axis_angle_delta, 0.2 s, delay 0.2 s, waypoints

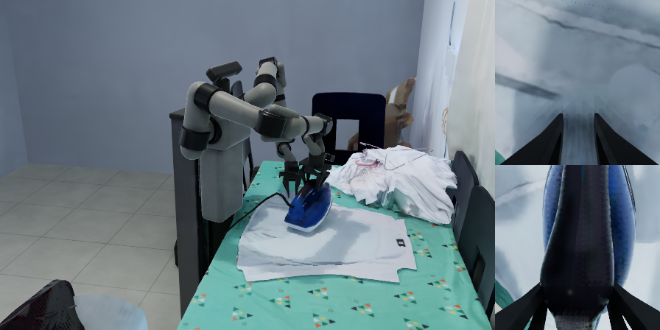R 327 129 140, -11 4 -99, 98 -13 -11, 47. L 181 289 17, 28 -48 -83, -87 -49 -1, 26. Base. Camera 988 -1562 880, -45 82 -34, 88 48 0

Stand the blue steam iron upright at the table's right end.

right position: 0.8 -6.2 6.7; rotation: 0.98 -0.17 -0.08 18.1; gripper: 0.3
left position: 0.0 0.0 0.0; rotation: 0.52 0.55 0.66 0.6; gripper: 2.7
base: 0.0 0.0 0.0
